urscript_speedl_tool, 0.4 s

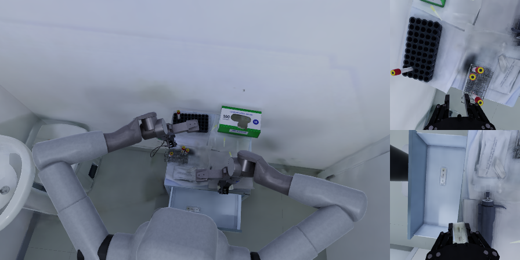R 130 1072 205, -18 98 -10, 1 10 99, 24. L -77 1030 410, 22 96 18, 21 14 -97, 29. Camera 1147, 2 91 41, 100 -2 0

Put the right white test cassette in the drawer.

speedl(in_tool([0.045, -0.102, 0.086, -0.02, 0.01, 0.19]), a=5) # right
rq_move(214) # right
speedl(in_tool([-0.018, 0.062, -0.012, 0.04, -0.02, 0.08]), a=5) # left
rq_move(146) # left
